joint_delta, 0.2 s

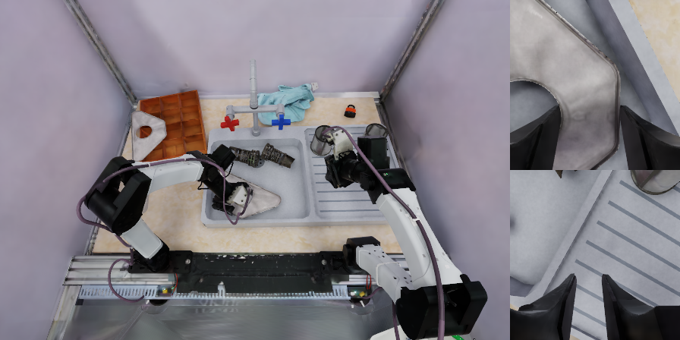R joints 6 52 44 -40 -17 -19, 242 -242 163, 60 35 -72, 51 -86 0, 28. L joints -37 97 53 -40 38 80, 185 70 37, -31 -54 -78, -88 48 2, 57. Camera -128 -28 855, 49 3 -87, 1 -100 -3

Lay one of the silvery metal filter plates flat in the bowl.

R500500500500500500501 L499498500497497499477
